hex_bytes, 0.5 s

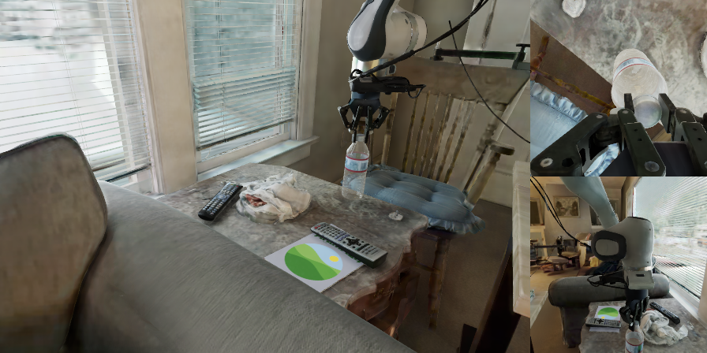R 267 299 922, 0 100 0, -100 0 2, 29. Camera 491, 0 41 91, 100 -1 0

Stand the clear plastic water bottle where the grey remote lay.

8047FB83E800800800EBF
